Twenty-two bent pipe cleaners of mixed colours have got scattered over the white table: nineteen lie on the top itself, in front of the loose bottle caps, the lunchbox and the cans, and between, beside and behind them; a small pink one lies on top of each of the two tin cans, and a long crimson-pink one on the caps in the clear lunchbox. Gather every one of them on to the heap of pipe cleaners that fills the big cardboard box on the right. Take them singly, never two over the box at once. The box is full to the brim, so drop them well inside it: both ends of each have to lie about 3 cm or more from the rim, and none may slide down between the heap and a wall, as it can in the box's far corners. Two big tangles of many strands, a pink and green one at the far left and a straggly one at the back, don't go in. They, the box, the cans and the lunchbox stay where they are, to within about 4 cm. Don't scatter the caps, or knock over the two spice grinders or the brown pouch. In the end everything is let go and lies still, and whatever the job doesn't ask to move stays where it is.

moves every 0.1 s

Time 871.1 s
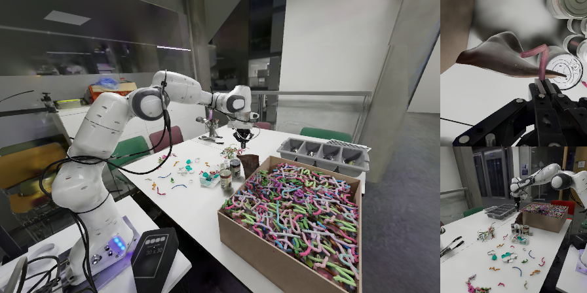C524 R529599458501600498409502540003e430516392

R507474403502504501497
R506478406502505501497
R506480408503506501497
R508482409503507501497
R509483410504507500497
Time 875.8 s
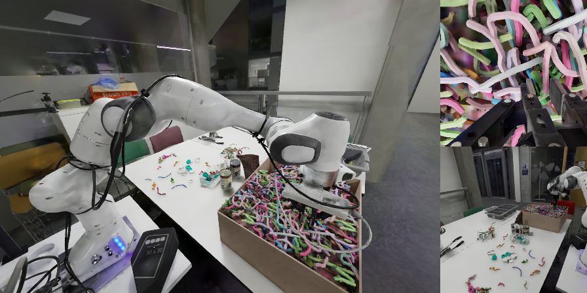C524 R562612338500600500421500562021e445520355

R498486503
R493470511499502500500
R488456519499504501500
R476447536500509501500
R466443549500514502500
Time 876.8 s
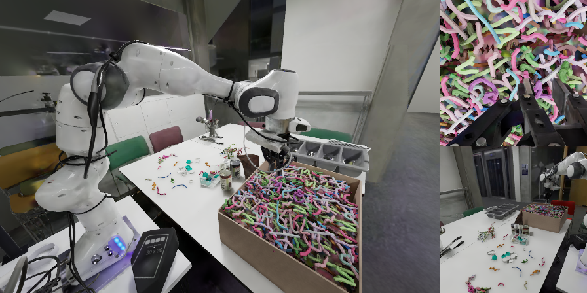C524 R544586376502600503447498585026e424500365

R445498570498539498500
R447503570498540497500
R449506570498541497500
R450509570497540497500
R453511571497540497500
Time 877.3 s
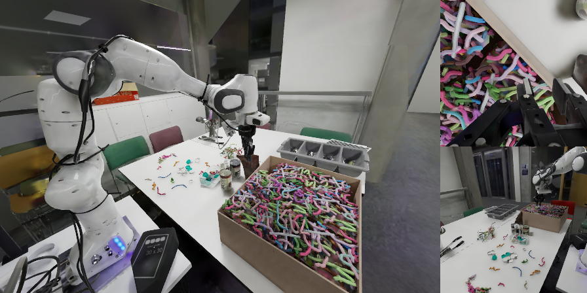C524 R523588407504600502492499600028e410493370

R455514571497538496500
R457516571498536496500
R459519570498533496500
R461521570498530497500
R463525569497524497500
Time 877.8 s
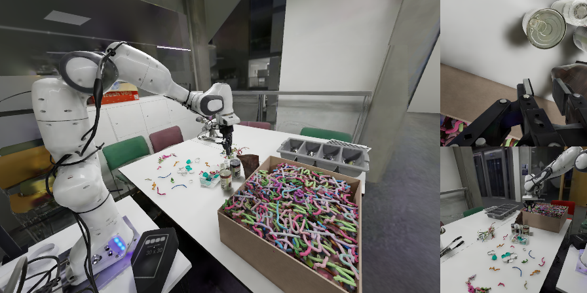C524 R503595437506600499532499595028e404492376

R466529570497520497500
R470536571498514497500
R472541572498509498500
R475549571498506498500
R478554570498505498500
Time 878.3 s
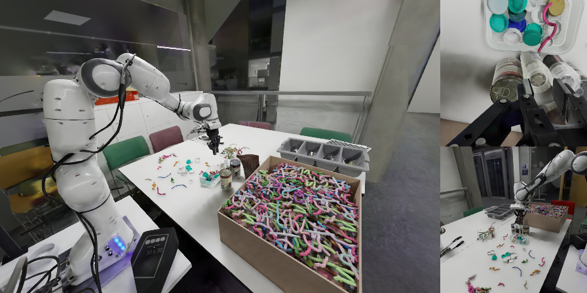C524 R484608463506600498543500590028e404495385

R486560563498504498500
R492565555498503499500
R504564537498503499500
R513561523498503498500
R519548512498503498500
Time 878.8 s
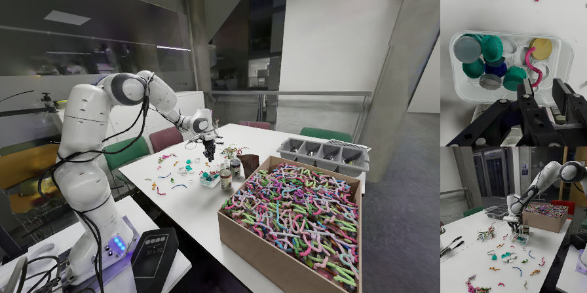C524 R476630478506600497543500590028e410504398

R520536508498503498500
R519520507499503498500
R518510507499503498500
R516504506499503498500
R515503506499503498500
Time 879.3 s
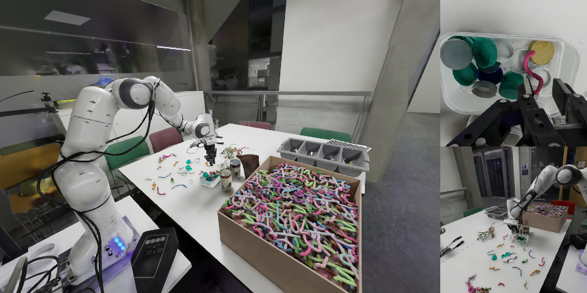C524 R478636478506600497544500590028e412508401

R514503505499502498500
R514504504499502498500
R512504503498502498500
R509504503
R505503502
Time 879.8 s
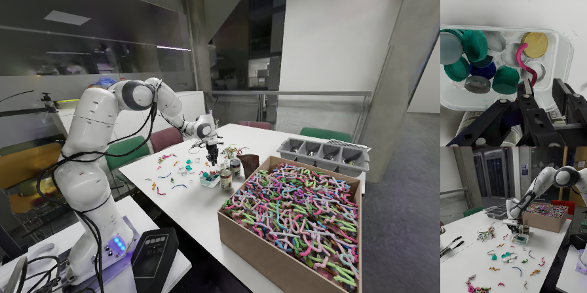C524 R481637480508600496545500589028e414510402

hold
R498499499
R497497498
R497497498
R497497498
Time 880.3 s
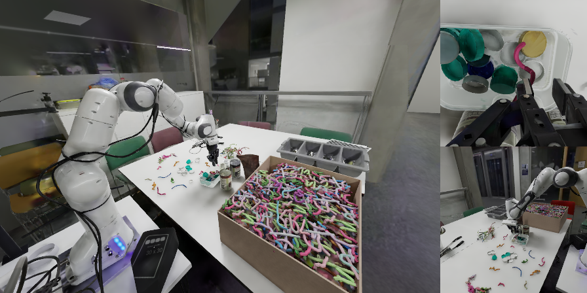C524 R482638480508600495546501589028e414511403

R497498498
R498498498
R498498498
R499498498
R499498498
R500503497
R500509496
R502521493
R504532492501500500500
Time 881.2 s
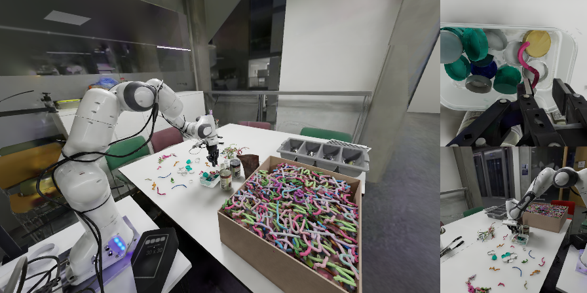C524 R481639478507600494546502589028e414511403

R505537494
R506538498
R506532502
R505525504
R506519505503500499500
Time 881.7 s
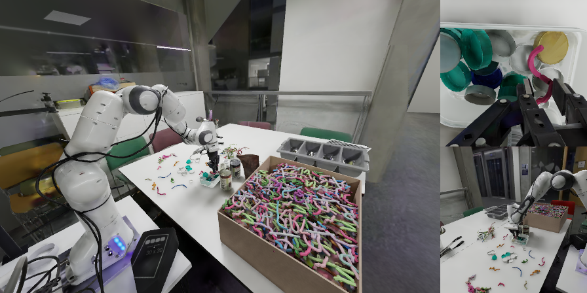C524 R482648476507600493546503589028e416514405

R506515505503500499500
R506511506503500499500
R506509506
R506508506
R506508506
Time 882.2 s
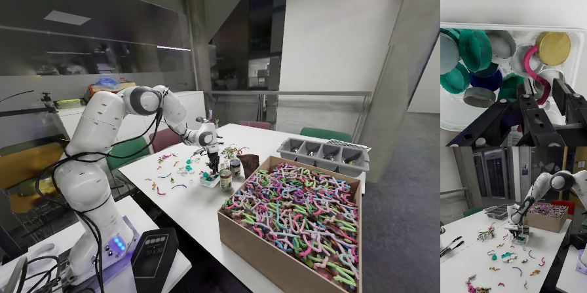C524 R482650476507600493546503589028e417515406

R506508506503500499473
R505508505502500500473
R504506503502500500476
R503503503501500500486
R501501503501500501493
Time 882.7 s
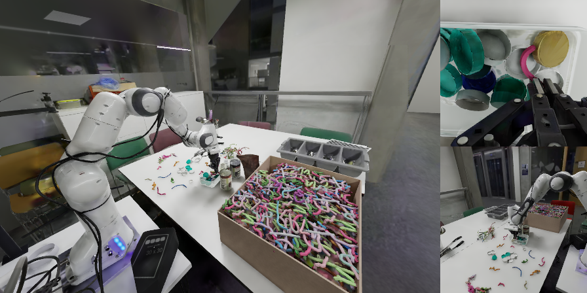C524 R483651477508600495546500589007e418516406

R499501502500499501494
R499501501500499501494
R498501500
R498501500
R498501499
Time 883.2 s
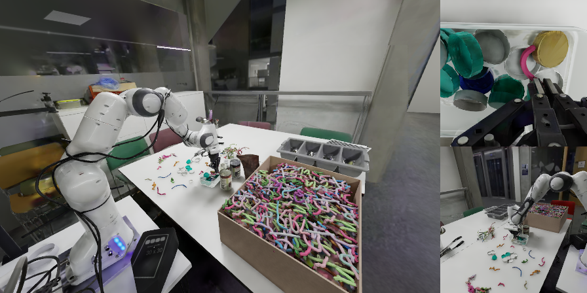C524 R484651477508600496546500589006e418517406

R498501499
R498501499
hold
hold
hold
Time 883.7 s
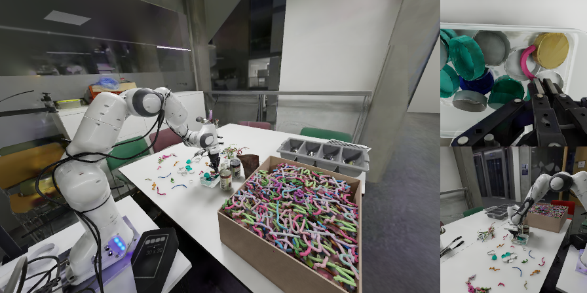C524 R483652477508600496545500589006e418517406

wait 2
R499495499
R499490499
R498484499
R498478500
R497467501
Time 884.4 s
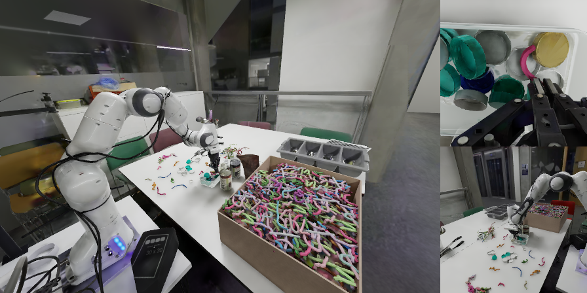C524 R483651477508600495545501589006e418516406

R496457501
R494441501
R492428500
R490418500
R489412499
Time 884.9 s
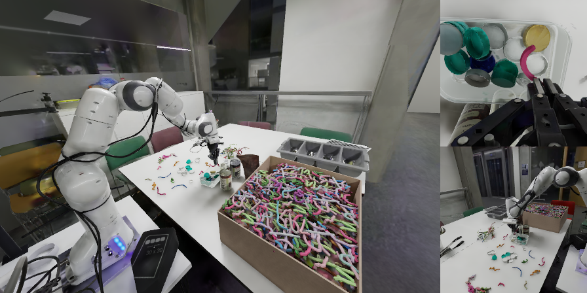C524 R483632479508600495545501589006e414509401

R490420496
R491430493
R501445477
R511455463501499500494
R524461441501496501494
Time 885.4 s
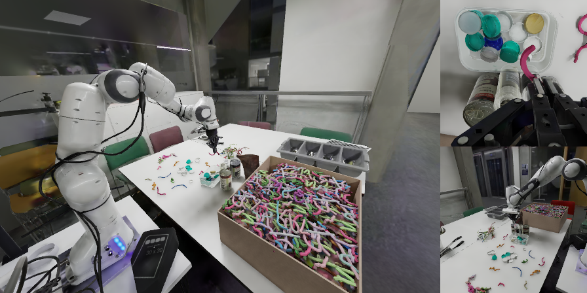C524 R485611475508600495544501590006e408500393

R532463424501493501494
R535465413501489501494
R534467409502485501494
R531470410502482502494
R530472412502479502494
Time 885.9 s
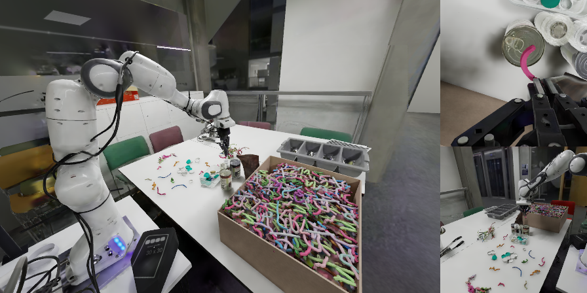C524 R504602444507600496528502596006e408495381

R530475414502477502494
R531477415502475502494
R532479416502473502494
R533481417502472502494
R535482418502471502495
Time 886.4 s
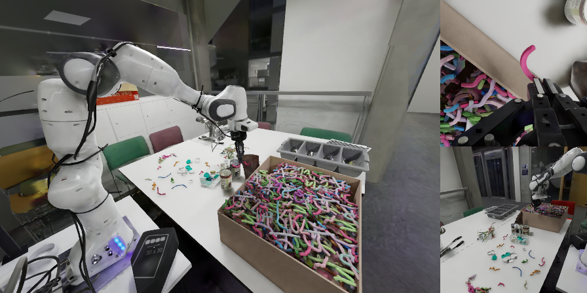C524 R519596411505600499494502600006e410493372

R538482420501471502495
R542484421501471502495
R546488422501471502495
R549492422501472502495
R552496422500473501495
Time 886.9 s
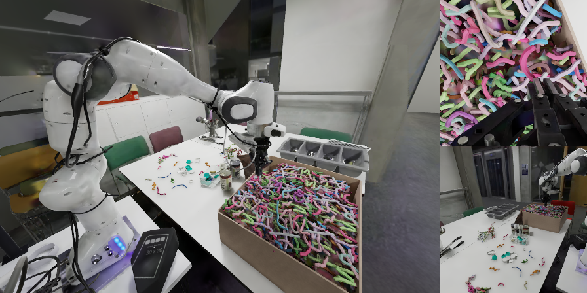C524 R534593378502600501458500591006e418496366

R554499422500475501495
R554501422499476501495
R555505422499479501495
R556508421500481500495
R554516426500485500495
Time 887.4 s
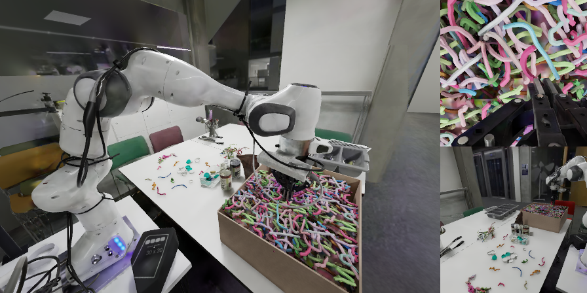C524 R551596347499600500434499575006e433507359

R553522431500488500495
R545528447499492499495
R538531462499494499495
R528526481500497498495
R521518494
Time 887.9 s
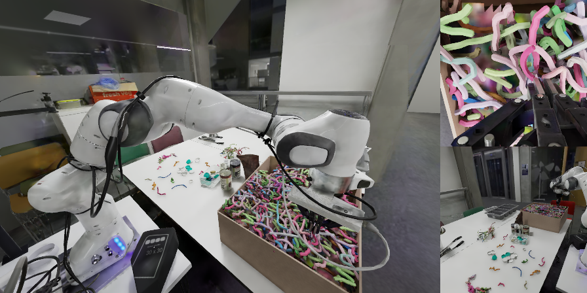C524 R562609328498600500427499568006e446523351

R515505500
R511499502
R509499501500500498519
R508499501500500498519
R507499501500500498517
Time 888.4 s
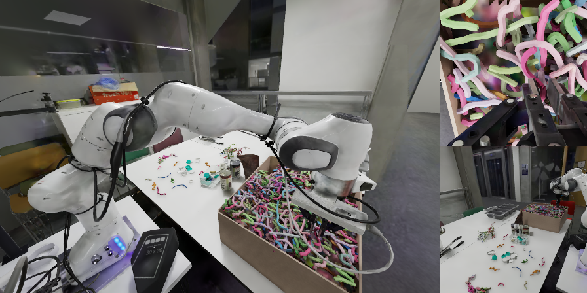C524 R564611328498600500427499568021e448525351

R507496500500500498507
R506494500
R504494499
R502496499
hold
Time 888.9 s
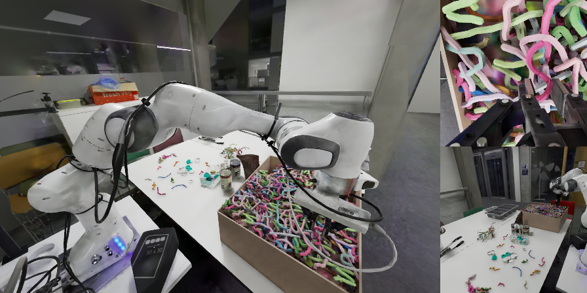C524 R565610329500600500426500568024e448526351

hold
hold
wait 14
R496492503
R493486506
R482475516
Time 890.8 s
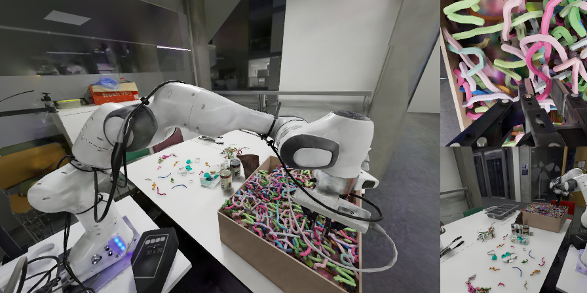C524 R565609329500600500426500568024e447524351

R472466525500501501500
R454463540499503501500
R440464550499504501500
R426472557498506501504
R417480559497507501500
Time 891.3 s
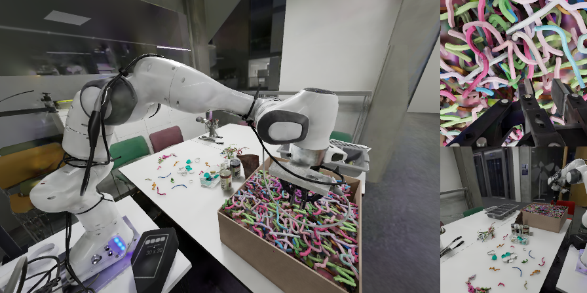C524 R552597345500600502428499569027e434508357

R412490559497509501505
R410496558497510501500
R411502557497511500500
R413504556497511500500
R415507556497512499500
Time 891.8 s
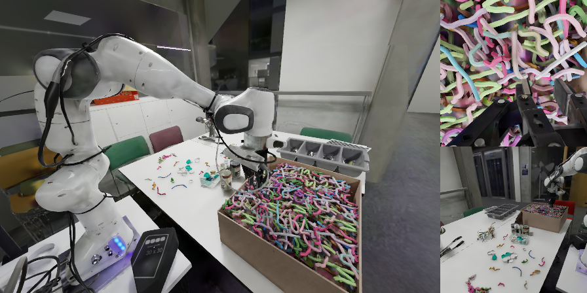C524 R523597370498600502436497577030e411492362

R418508555497512499500
R421509554497513498506
R423510553497514498506
R426512553497514498505
R428513552497514498500
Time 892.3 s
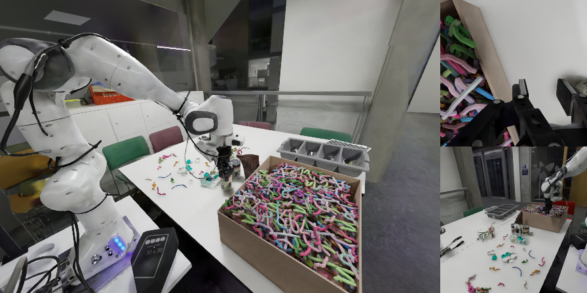C524 R493604393497600502448497586037e392486361

R430515552497514497500
R431516552497514497500
R432517553498514497500
R434518554498514497500
R435520555499513498500
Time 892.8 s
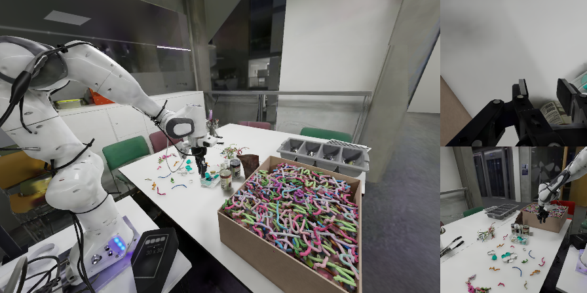C524 R466613415499600500462500592037e381485361

R436522557500513498500
R437524557500512499500
R437526558500512499500
R439530559500511499500
R440535561500510500500
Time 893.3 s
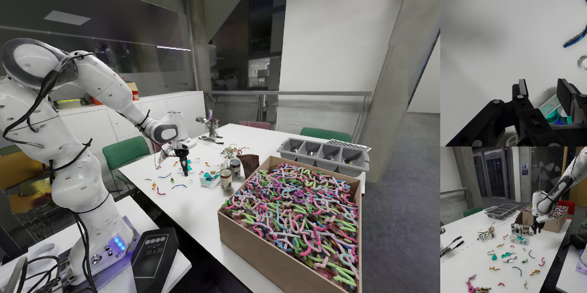C524 R440623435501600499473501596037e379486366

R444540559501508501500
R449543556500507501500
R460542547500505501500
R470541541499504501500
R483533532500503501500
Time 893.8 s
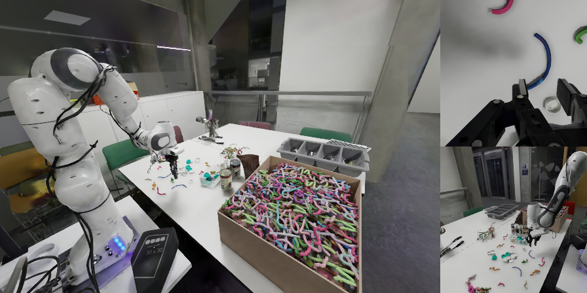C524 R421637449501600500478500598037e387488376

R493527526
R499517520
R503509517
R505504514
R505501513
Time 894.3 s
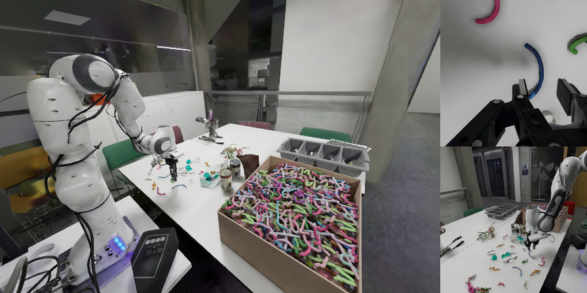C524 R419643452499600500479500598037e393491382

R505500512
R505500512
R504501510
R502501506
R500501502
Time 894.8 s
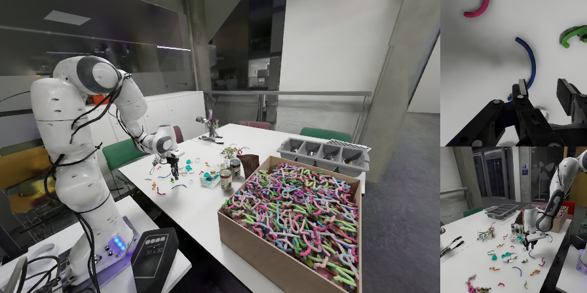C524 R420643455500600501480499598037e394491383

hold
R499499498
R500499497
R500498498
R500498498
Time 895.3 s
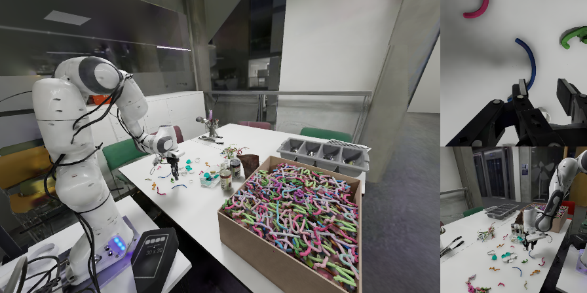C524 R420643455500600500480500598037e395492384

R500498499
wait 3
R501504499
R501510499
R501523500500502500500
R500536501
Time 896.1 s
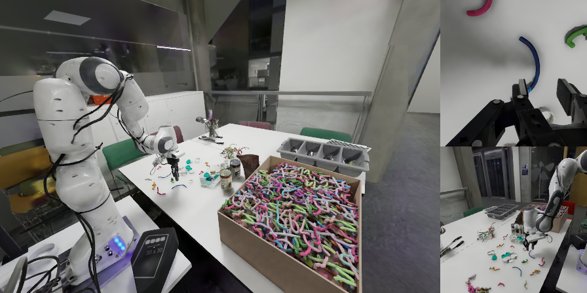C524 R421645454501600498480502598037e396492385

R499540503501503501500
R498540506502502502500
R498534507502501502500
R498527508502501502500
R498520508
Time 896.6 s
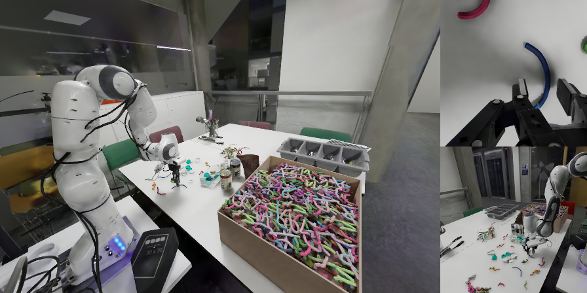C524 R421655453500600497482503598037e402497392

R498515508503500501500
R499511507503500501500
R499508506503500500500
R499507506503500500500
R498506506503500500500
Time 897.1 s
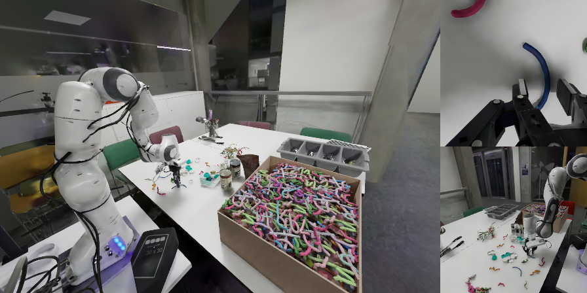C524 R421657454501600497482503598037e403499394

R497506506503500501463
R498506504502500501463
R499505502501500501467
R500503501501500501477
R500501500500500500486
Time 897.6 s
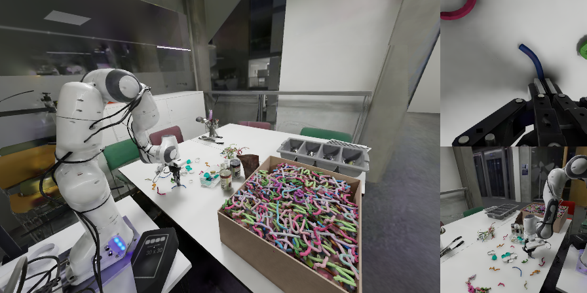C524 R420658455500600500482500598004e404499394

R500501499
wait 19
R502494498
R503486497
R514470492
R524453486
R543437474
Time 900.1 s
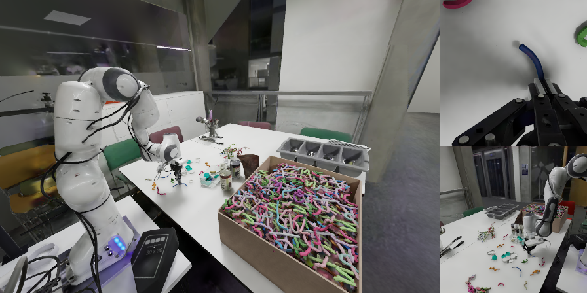C524 R424654455499600501483499599004e403497391

R555426464
R563424454
R564427450
R564433449
R564438451
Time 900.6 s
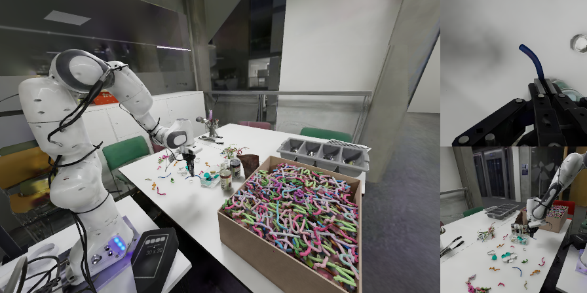C524 R452631442502600500484501599004e395489375

R566442453
R567445455500498503496
R568449457501498503496
R569451459501498503496
R570454460501498504496
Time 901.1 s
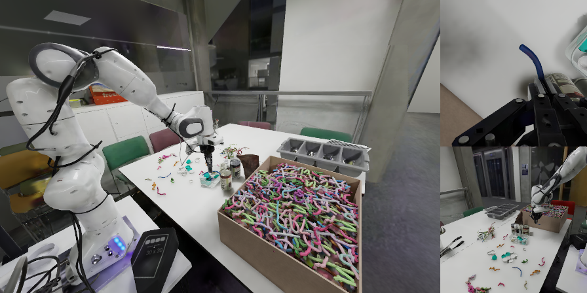C524 R481614423503600499484502599004e395488368

R571457462501498504496
R574463463501498504496
R577467464501497504496
R579472464501497504496
R582474465501497504496
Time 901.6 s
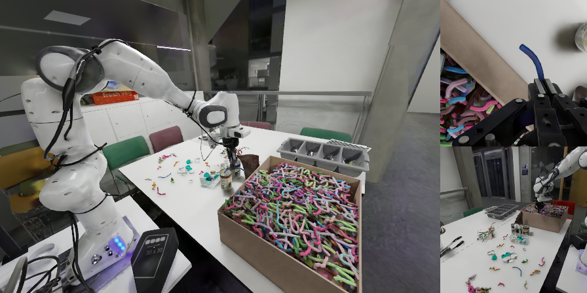C524 R511600406503600499485502599004e405491367

R584479465501497504496
R586483465501496504496
R583493467502496504496
R580501470502496504496
R565514479503496504496
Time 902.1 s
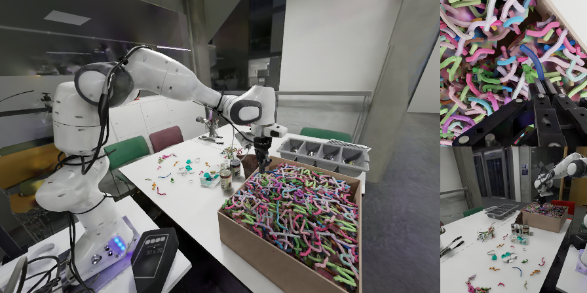C524 R541598389503600496485504599004e424501368

R552524488503497504496
R532524499504497504496
R518520506504497503496
R507507510505497503496
R503496511505497502496
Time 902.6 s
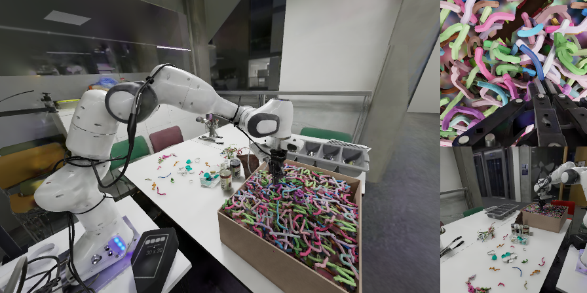C524 R552609385501600495485505599004e437511368

R501490510505497501518
R499489510505497502518
R497490510505497502516
R497491510505497502507
R497492508504497502500
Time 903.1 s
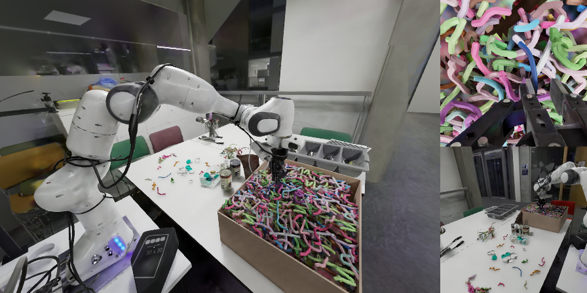C524 R553607387501600497483503599022e437512368

R497494505503498502500
R497496503
R498498501
hold
hold
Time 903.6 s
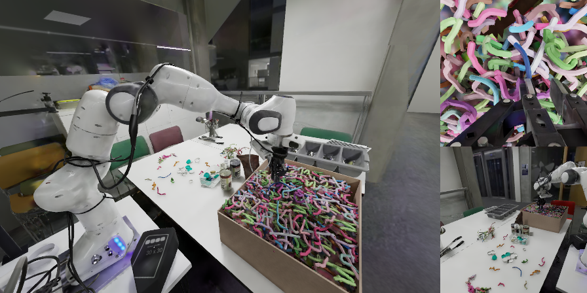C524 R552606388499600500482500598022e437512368

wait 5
R498495503
R496489507
R488482524500502499500
R481477539500504499500
R471475560499508499505
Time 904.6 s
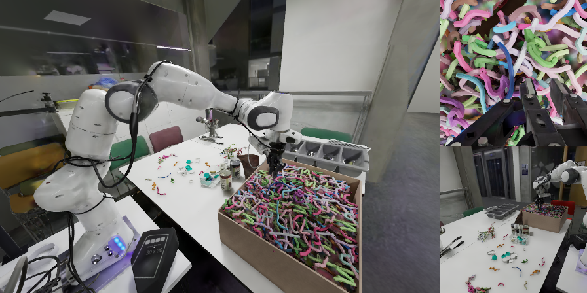C524 R550602395500600501483499599023e435510369

R462478574499511500505
R456484582498516500507
R453489583498519500500
R453494581498523500505
R454498579498526500500
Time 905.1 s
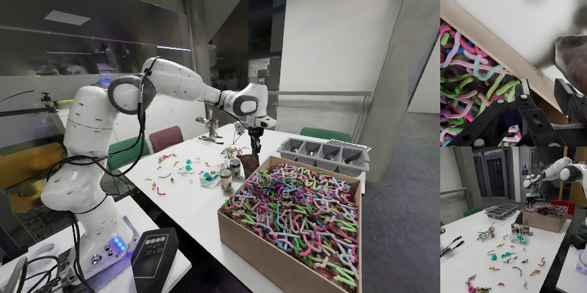C524 R536596428499600502502498600033e428507379

R456503577498529500505
R457506577498530500500
R459511577498531499500
R461516579498532499500
R465524579498532499500
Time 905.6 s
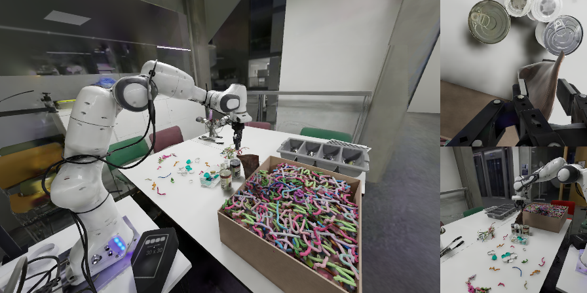C524 R517598459498600501537500593037e423508389

R470529581498531498500
R475537581498530498500
R478544581499529497500
R482555577499526497500
R485563573499524496500
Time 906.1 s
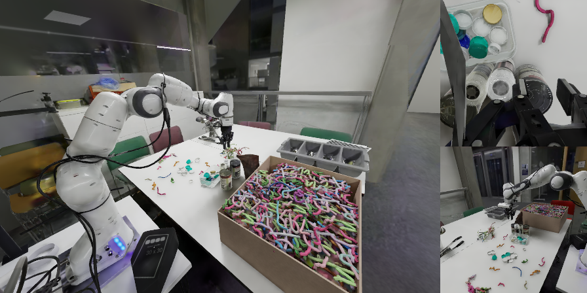C524 R502612487496600500566503575037e423518403

R491571561500520496500
R495575552500517496500
R501570537500512497500
R505562526501509497500
R509546518501506497500
